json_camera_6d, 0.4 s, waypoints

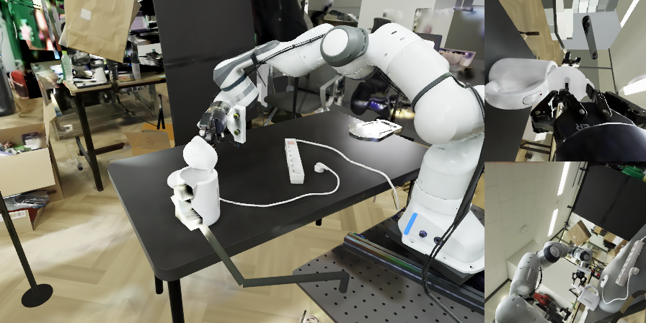R -124 -45 1019, -23 60 -77, -3 -79 -61, 48. Camera 680, 0 -88 -48
{"arm": {"position": [-0.124, -0.045, 1.019], "rotation": [0.973, 0.115, -0.201, -0.032, -0.793, -0.609], "gripper": 0.048}}

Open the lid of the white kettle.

{"arm": {"position": [-0.116, -0.060, 1.042], "rotation": [0.973, 0.115, -0.198, -0.034, -0.784, -0.620], "gripper": 0.057}}
